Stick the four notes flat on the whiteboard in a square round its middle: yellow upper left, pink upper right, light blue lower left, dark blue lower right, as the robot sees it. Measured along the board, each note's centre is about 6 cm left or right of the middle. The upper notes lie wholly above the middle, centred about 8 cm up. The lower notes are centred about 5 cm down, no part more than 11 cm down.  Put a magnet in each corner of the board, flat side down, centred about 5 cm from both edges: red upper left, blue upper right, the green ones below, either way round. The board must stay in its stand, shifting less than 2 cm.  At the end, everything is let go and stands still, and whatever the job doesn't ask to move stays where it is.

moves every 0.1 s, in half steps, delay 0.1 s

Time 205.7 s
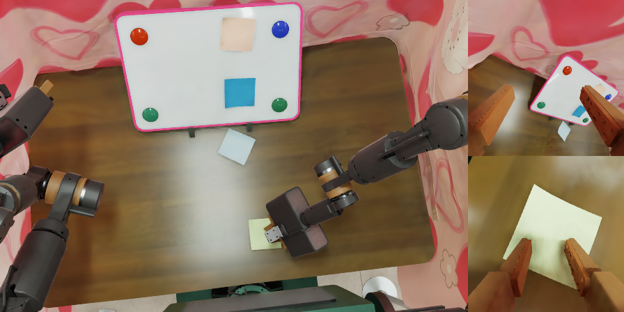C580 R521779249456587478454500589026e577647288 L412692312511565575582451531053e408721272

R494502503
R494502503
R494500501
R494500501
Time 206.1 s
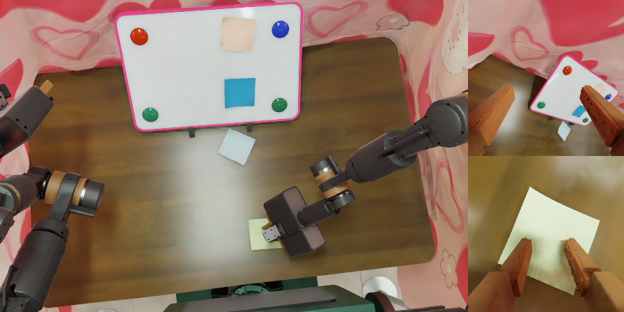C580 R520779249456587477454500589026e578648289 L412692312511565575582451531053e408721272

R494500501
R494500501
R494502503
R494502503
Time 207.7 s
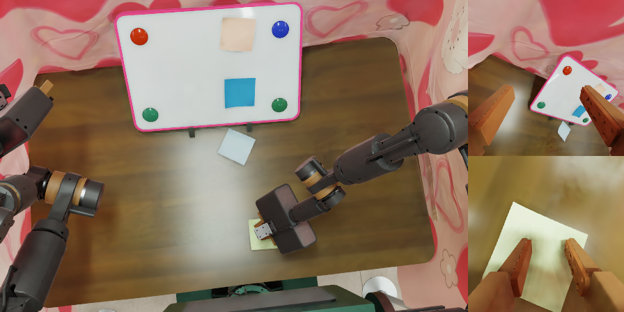C580 R515780251456587477455500589026e573648287 L412692312511565575582451531053e408721272

hold
R500502502
R500504502
hold
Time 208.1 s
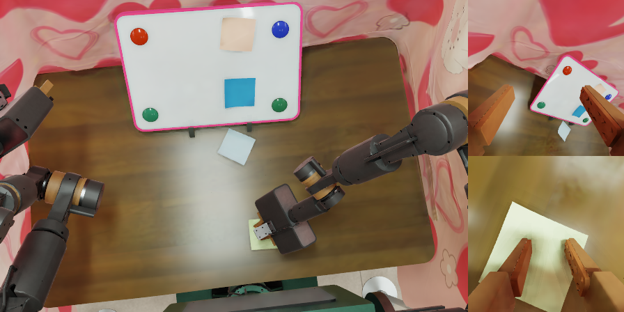C580 R516781251456587477454500589026e573648286 L412692312511565575582451531053e408721272

R500502500
hold
R500502500
R498504500
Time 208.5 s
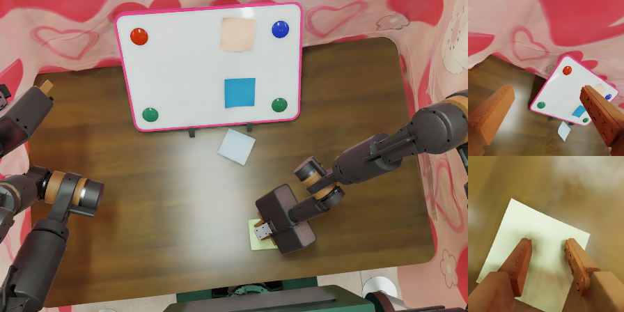C580 R516781251456587478454500589026e573649287 L412692312511565575582451531053e408721272

hold
R500502502
R500500500
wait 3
R502500502
R504500502
hold
R500504498e496502498
R500506496e502508504
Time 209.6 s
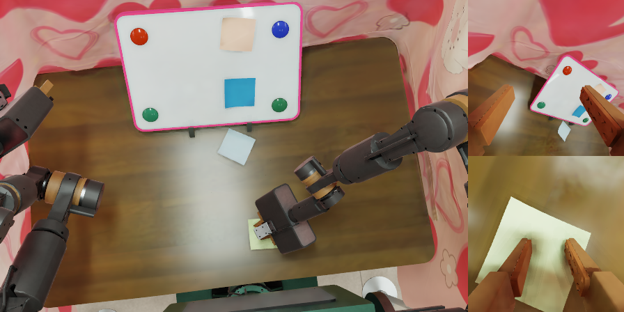C580 R516781251455587478454499589026e574649288 L412692312511565575582451531053e408721272

R504504496
R511498495
R517498494
R519498494e515502508
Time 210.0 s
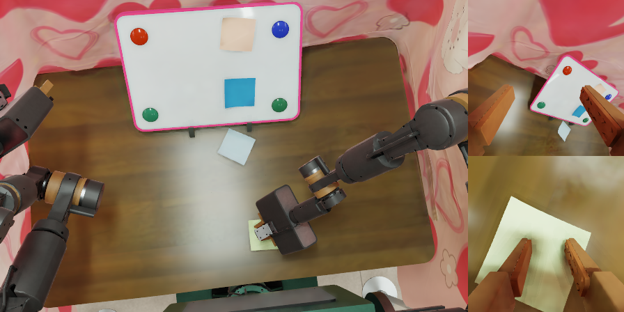C580 R517781250455587477454499589026e574650288 L412692312511565575582451531053e408721272

R517502492500498500500e500498498
R517506488
R524504487
R527502489
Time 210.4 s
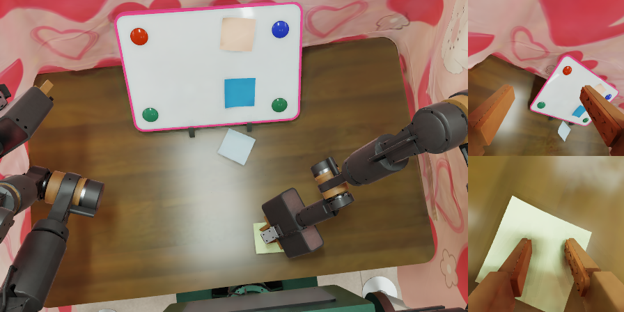C580 R520781248454586477454499589026e573648286 L412692312511565575582451531053e408721272

R523502493
R523500493
R525498491
R527500489
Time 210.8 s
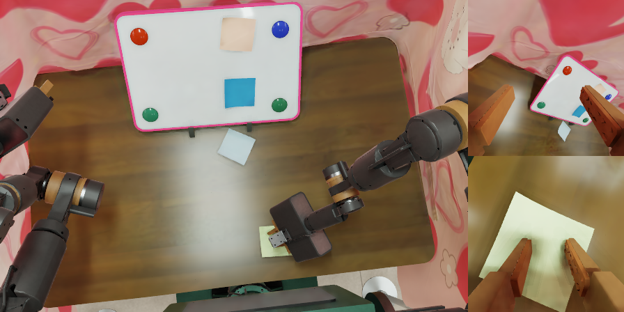C580 R525781245455586477454499589026e570646284 L412692312511565575582451531053e408721272

R519500492500498500500
R521500492
R523500489
R527500489
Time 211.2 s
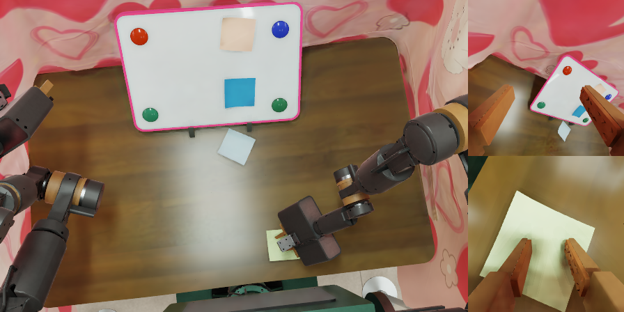C580 R530781243455586477453499588026e569645283 L412692312511565575582451531053e408721272

R519500492
R519502492500498498500
R523500489
R523498489
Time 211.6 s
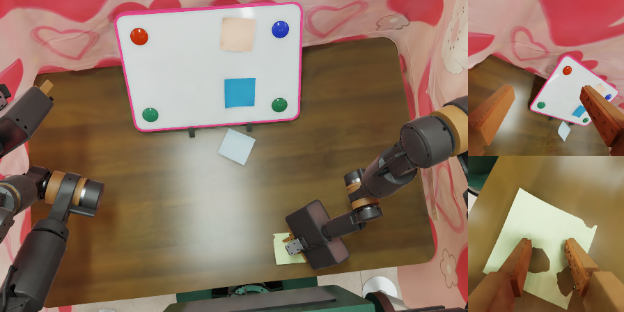C580 R535781241456586476452500588026e568645282 L412692312511565575582451531053e408721272

R519500492
R519502492
R525502491
R527500489
